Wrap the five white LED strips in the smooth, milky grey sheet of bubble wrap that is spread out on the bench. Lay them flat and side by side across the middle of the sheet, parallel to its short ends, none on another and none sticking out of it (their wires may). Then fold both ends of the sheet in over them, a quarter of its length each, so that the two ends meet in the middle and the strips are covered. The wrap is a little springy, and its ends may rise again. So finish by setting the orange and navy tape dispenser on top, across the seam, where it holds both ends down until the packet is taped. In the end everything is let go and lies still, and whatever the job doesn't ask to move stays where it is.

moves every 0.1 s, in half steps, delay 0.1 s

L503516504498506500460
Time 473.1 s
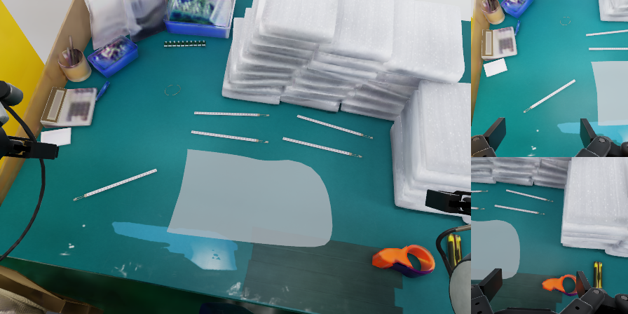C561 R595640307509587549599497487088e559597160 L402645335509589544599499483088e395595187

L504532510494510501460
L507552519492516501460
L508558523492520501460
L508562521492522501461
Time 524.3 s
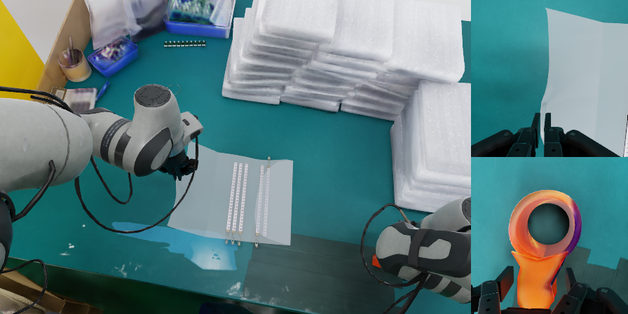C561 R603729301500600500501500400065e577571238 L459717355500600500599500490008e419576275

R500500500500500500460 L545460492
R500502500498500500460 L550466494
R500502500500500500460 L554470493
R500502500500500500460 L556478493
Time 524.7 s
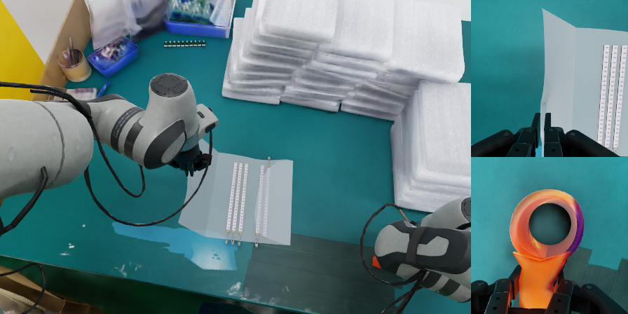C561 R603730301500600500501500400043e577571239 L469709354500600500599500490008e419575272

R500502500500500500460 L558484492
R500502500500500500460 L560494494
L560500494
L560508494
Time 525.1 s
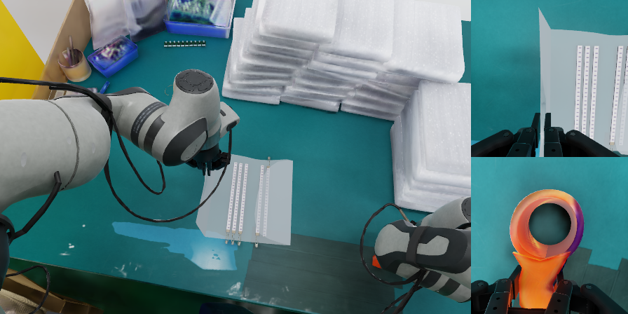C561 R603730301500600500501500400043e577571239 L481706352500600500599500490008e422576272

L560512494
L558522494
L558526494
L554534495
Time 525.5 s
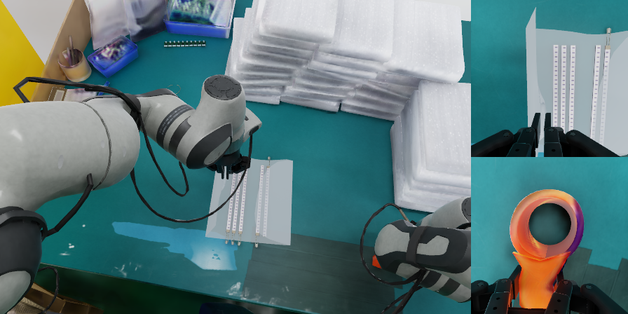C561 R603730301500600500501500400043e577571239 L493709351500600500599500490008e428579276

L552538495
L546546496
L538544498
L524528498
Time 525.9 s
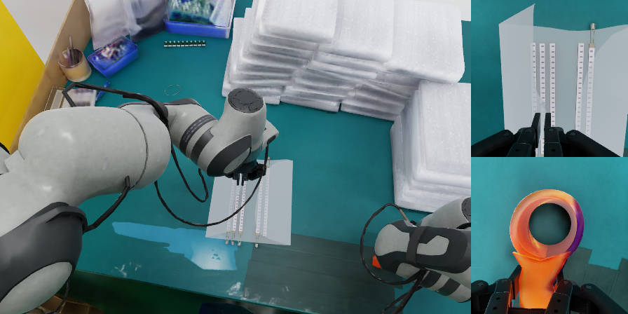C561 R603730301500600500501500400043e577571239 L503718350500600500599500490008e435584280

L518522499
L516522497
L516530497
L514526498
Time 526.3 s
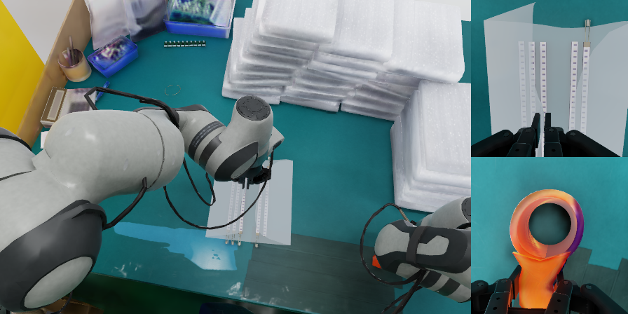C561 R603730301500600500501500400043e577571239 L506723350500600500599500490008e439587282

L510516498
L506508499
L506510499
L508512499
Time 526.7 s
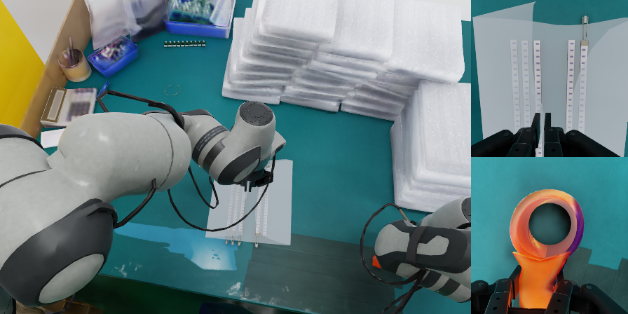C561 R603730301500600500501500400043e577571239 L508726350500600500599500490008e441589283

L508516499
L508516499
L506510499
L504504499500500500514
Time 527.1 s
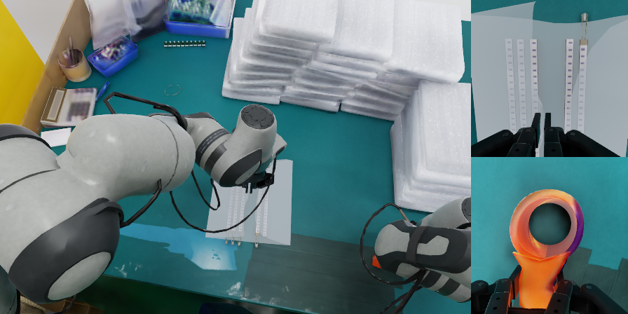C561 R603730301500600500501500400043e577571239 L509729349500600500599500490008e442591284

L502500500500500500511
L502500500500500500511
hold
hold
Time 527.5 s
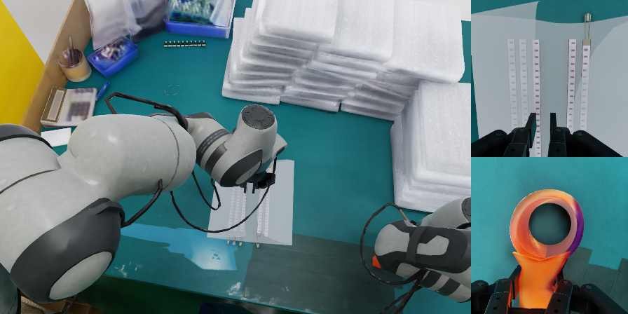C561 R603730301500600500501500400043e577571239 L509729350500600500599500490020e442591284

hold
hold
hold
hold
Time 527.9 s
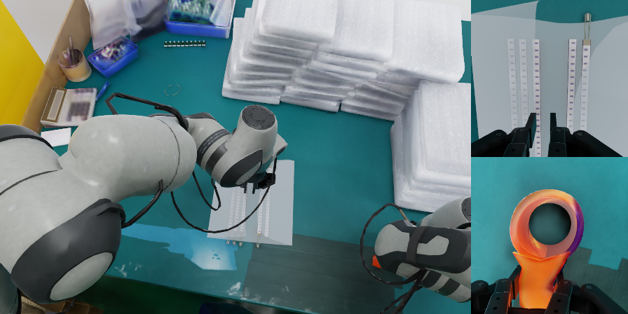C561 R603730301500600500501500400043e577571239 L509729349500600500599500490020e442591284

hold
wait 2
R500484500 L500490500
R500466500 L500480500
R494442501 L498466498
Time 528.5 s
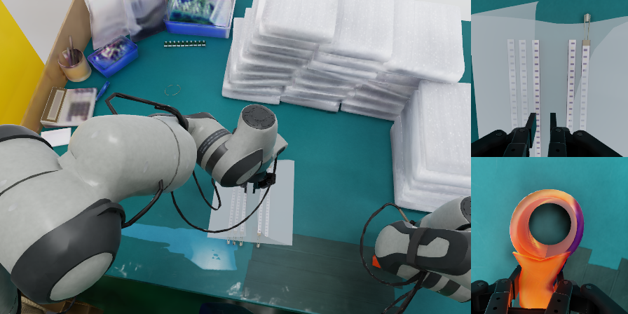C561 R603728301500600500501500400042e577571236 L509728350500600500599500490020e442590284

R490430502 L494460499
R473438509498498500490 L488460498
R460448515 L483464497
R449466523 L477468498
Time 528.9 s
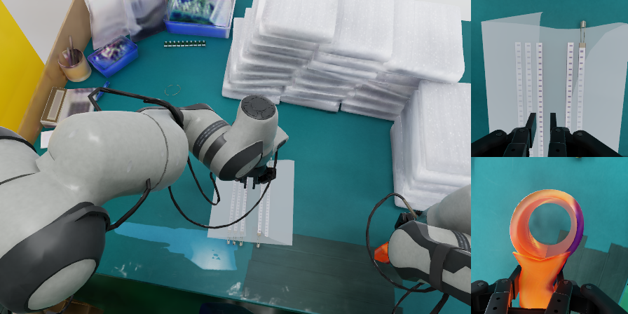C561 R599716303499600500502500400043e579569220 L508720350500600500599500490020e439587281

R443476526500498498490 L473470498
R439488526 L465476498
R439494526 L463480496
R442498528 L459488497
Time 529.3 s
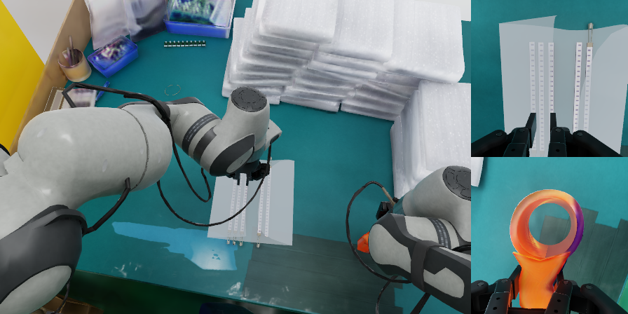C561 R587712308500600500504500400043e577569219 L503714349500600500599500490020e434583279

R442500528500498500490 L459492499
R440498530 L459496499
R440498528 L459498499
R440498530500498500490 L457498499
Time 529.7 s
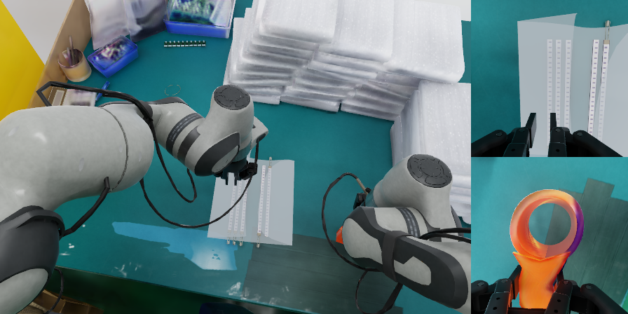C561 R574712314500600500505500400043e575569224 L495713349500600499599500490020e430580276

R440498530 L457498499
R442498530 L459498499
R440498528 L459500499
R440498528500498500490 L459500499
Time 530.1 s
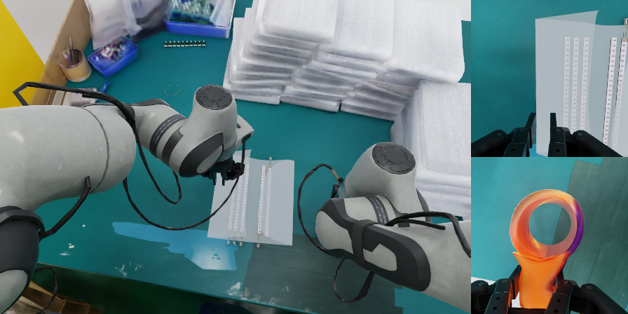C561 R561712320500600500506500400043e571569230 L487713349500600499599500490020e426578275

R440498530 L457500499
R442496530 L459498497
R442496530500498500490 L457498497
R440496528 L459498499
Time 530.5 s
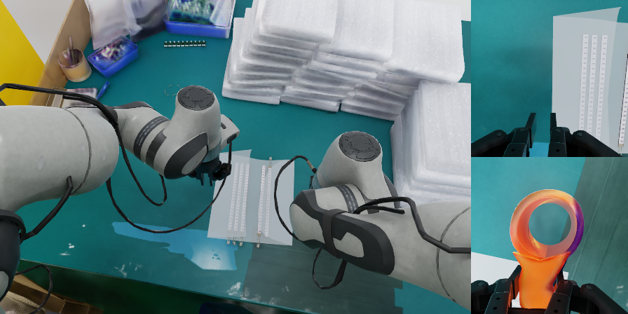C561 R548712325500600500508500400042e566570236 L478713348500600499599500490020e422576273

R440498528 L459498499
R440498528498500500490 L459500499
R440496530 L457500497
R442496530500498500490 L457500499
